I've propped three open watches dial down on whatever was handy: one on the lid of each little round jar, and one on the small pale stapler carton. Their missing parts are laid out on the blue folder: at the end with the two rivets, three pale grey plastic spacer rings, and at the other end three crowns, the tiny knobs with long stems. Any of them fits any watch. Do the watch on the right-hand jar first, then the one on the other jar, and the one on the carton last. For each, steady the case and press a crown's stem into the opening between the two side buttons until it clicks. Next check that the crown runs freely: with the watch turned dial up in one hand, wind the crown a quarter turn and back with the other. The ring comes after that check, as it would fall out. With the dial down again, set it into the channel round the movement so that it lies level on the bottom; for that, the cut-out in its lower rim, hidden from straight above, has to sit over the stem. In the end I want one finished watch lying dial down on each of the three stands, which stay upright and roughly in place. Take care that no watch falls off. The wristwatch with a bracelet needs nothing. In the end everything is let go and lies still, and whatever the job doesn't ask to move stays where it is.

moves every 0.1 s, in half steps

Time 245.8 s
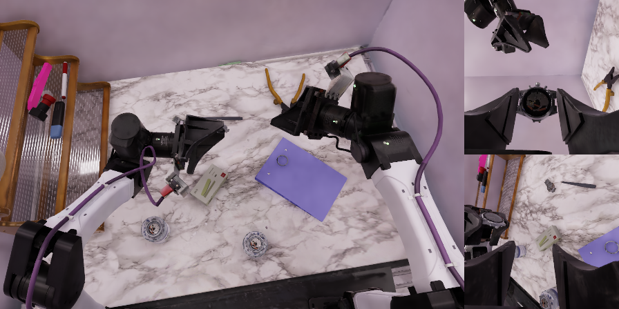C567 R523656337431545557567569527048 L490658329600500496500600500049

R513560508450536501500 L470556492435494511490
R513556508452536501500 L470556489435494511490
R513550508454538500500 L472560488435494511490
R514546510456538499500 L473558485436496510490
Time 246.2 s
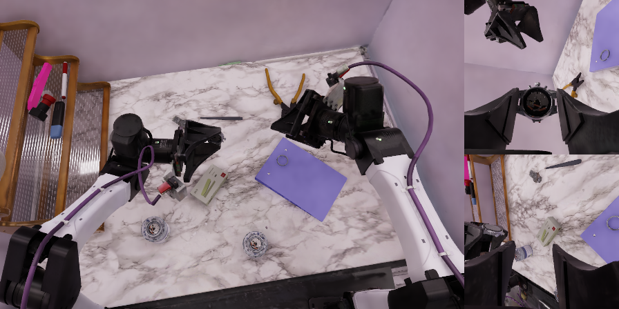C567 R525665336440558554568573498048 L488665327600505498495596473049

R515546511457540498500 L473556485436496510490
R514542513459540497500 L473558482435496508490
R516540513462542497500 L473556482435496508490
R516538513461542496500 L475556481435496508490
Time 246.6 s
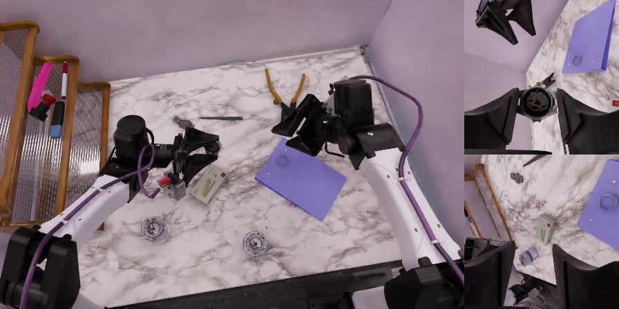C567 R526672336449569551567569473048 L487672326600509499492586450049

R516540513462542495500 L477556482435496508490
R516540513463542492500 L477558482435496508490
R515544511463544492500 L479562483434496509490
R517546510463546489500 L479566483434496509490
